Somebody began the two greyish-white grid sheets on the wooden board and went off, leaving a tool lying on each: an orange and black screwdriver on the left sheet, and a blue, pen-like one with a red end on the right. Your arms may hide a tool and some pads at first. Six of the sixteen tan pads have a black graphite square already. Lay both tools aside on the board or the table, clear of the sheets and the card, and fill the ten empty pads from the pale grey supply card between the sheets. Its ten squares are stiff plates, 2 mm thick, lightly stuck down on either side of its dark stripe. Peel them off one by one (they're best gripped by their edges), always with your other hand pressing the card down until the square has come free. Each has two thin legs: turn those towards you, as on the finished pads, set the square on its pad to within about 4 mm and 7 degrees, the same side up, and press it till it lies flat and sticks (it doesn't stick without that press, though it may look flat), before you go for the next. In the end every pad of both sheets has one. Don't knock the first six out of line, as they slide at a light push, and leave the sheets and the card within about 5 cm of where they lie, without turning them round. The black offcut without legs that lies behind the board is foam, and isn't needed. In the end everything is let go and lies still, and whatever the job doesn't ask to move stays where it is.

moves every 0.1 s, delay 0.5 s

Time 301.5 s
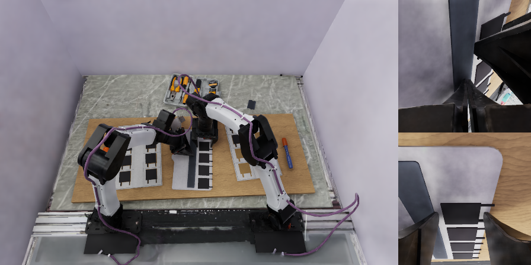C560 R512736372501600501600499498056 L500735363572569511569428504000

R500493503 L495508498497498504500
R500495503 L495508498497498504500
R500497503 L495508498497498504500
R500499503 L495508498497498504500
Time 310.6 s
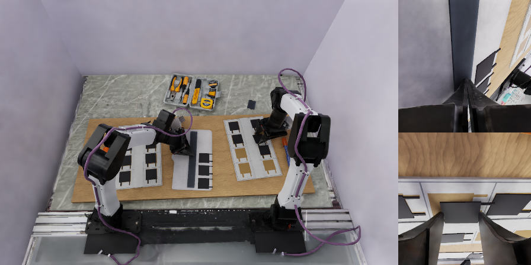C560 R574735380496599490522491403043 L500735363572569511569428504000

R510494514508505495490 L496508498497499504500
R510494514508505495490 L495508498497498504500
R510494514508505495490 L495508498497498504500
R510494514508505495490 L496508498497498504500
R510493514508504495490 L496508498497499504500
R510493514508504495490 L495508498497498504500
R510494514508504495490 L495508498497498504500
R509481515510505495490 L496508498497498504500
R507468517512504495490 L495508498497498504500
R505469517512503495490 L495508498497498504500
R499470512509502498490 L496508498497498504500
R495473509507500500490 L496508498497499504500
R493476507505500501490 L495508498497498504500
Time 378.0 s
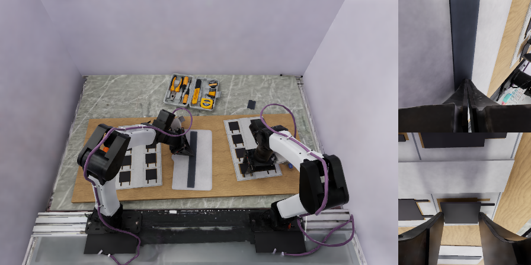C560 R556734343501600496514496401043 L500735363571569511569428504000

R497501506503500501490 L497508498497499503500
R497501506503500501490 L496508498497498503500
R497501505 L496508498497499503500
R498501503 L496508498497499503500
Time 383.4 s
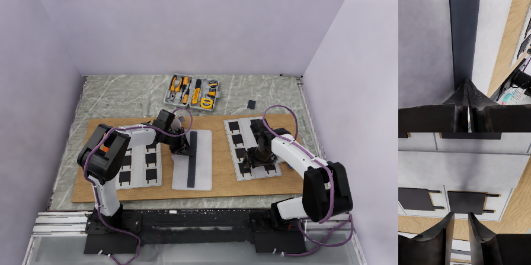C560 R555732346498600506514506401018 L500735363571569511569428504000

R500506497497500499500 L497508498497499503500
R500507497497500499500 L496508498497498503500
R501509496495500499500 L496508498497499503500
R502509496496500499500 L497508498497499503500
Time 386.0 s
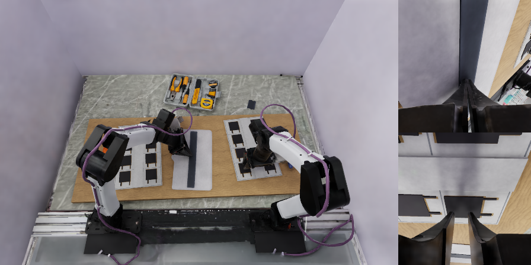C560 R555733346499600502515502401018 L497735362566574510574433507000

R527489509498489500500 L503457507503502492500
R517493503498488500500 L489460506504502494500
R511493500498489500500 L479460506505502496500
R510492502499491500500 L474460506506502498500
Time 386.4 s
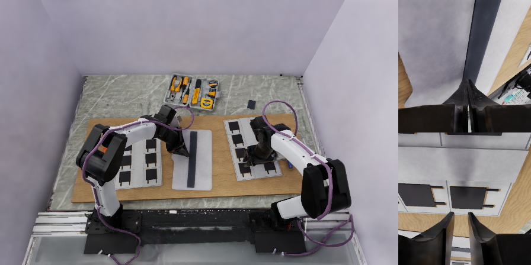C560 R556729347499600503516503401018 L495733361558581505580441512000

R512492504499493501500 L473462504506503499500
R512493504499494501500 L475465503505504499500
R512493504499494501500 L474467504505504500540
R511492504499494500500 L473467505506504500540
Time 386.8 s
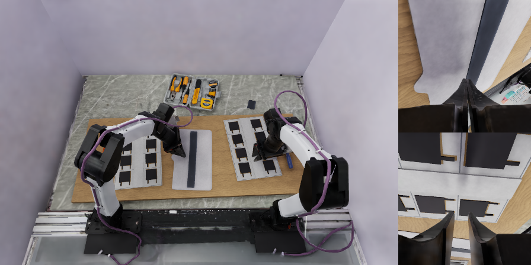C560 R564726351500600502524502403018 L489731359554584502583447514000

R511492504499494500500 L473467506507503500540
R511491504499494500540 L472467506507503500540
R512491504499494500540 L472467507508502501540
R512491504499494500540 L473469508508502501532
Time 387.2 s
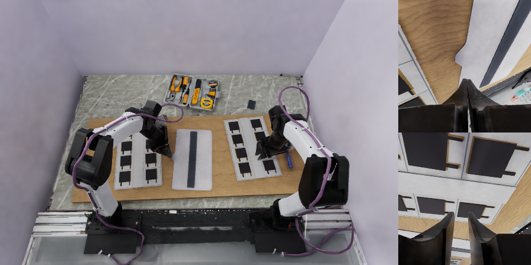C560 R568725353499600501530501405018 L475728357545589499589455513004

R512491504499494500532 L472469508508502502511
R512491504499494500527 L471469509508502502505
R512491503499495501514 L472470510508502502500
R512491504500495500500 L471469510508502502500
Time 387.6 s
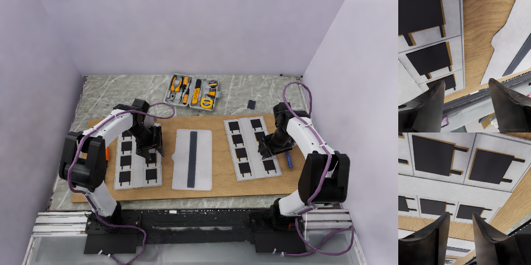C560 R572723355500600501535501406056 L460726355534594497594466511078

R512491504500495500500 L470469509508502503500
R511491504499494500500 L471469510509501503500
R517484507499491500500 L470468509509501504500
R523478509499489500500 L471467509509501504500
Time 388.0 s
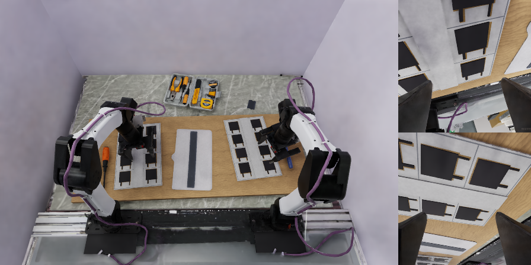C560 R575721356500600500539500408087 L448723352525597495597476508088

R526474510499488500500 L473467511510501504500
R520480505499490500500 L484471512510500501500
R519472502497486500500 L479464511510500504500
R520462502496483500500 L472455510510500506500
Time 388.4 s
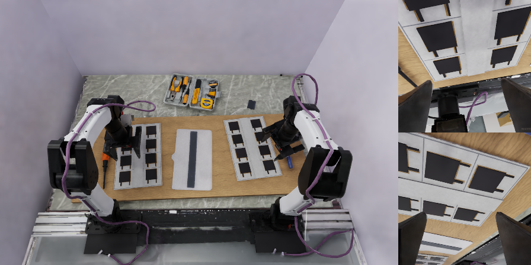C560 R578719358500600500543500410087 L434719350515599492599486506088

R517467502497486500500 L479459513510499504500
R511479497497490500500 L491469512510498501500
R502494488495494501500 L504482511509499497500
R500499488495497501500 L510487512510498495500
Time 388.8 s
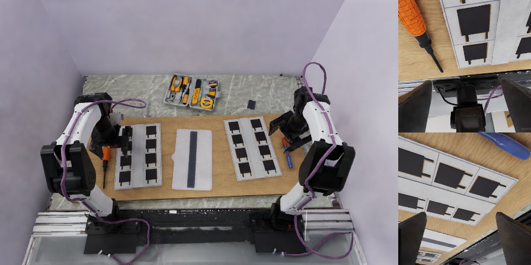C560 R586712362500600501551501414087 L424714349506599491600495502088

R501499494 L512487516511498495500
R501499497 L512488517511497495500
R501499498 L512488516511497495500
L510492513509496495500
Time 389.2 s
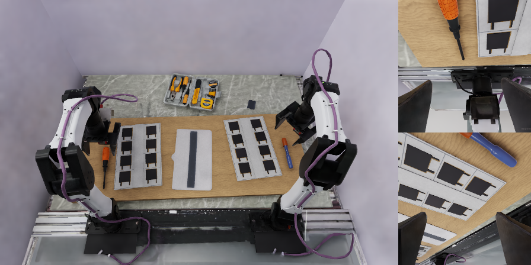C560 R590704365500600501561501421087 L415707348497600491600503501088

L509497509506497495500
L507500507503498496500
L504502505501499498500
L502502504
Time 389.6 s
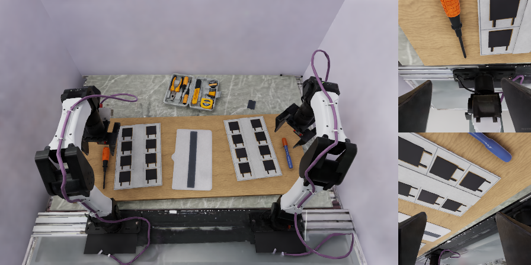C560 R590704363500600498563498422087 L414705349496600493600504500088

L500502502
L500502501
L499502500
L499502500
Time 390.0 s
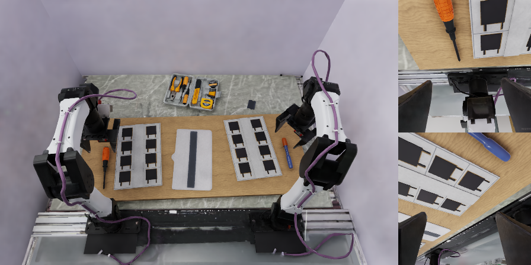C560 R590704363500600497562498422087 L416703350500600499600500502088

L499502500
L499502500
L499502499
hold
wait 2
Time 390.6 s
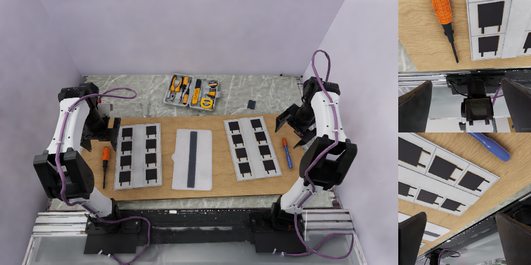C560 R590704363500600497562498422087 L417703351501600500600499503088

hold
hold
hold
hold
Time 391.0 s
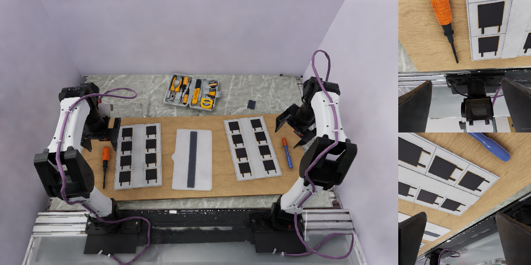C560 R590704363500600497562498422087 L417703351501600499600499503088

hold
hold
hold
hold
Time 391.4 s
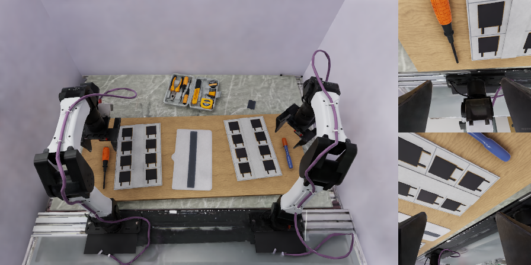C560 R590704363500600497562498422087 L417703351501600499600499503088

hold
hold
hold
hold
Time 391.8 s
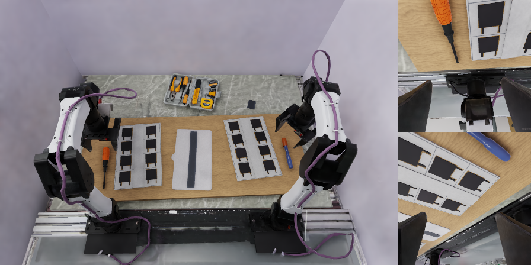C560 R590704363500600497562498422087 L417703351501600499600499503088

done
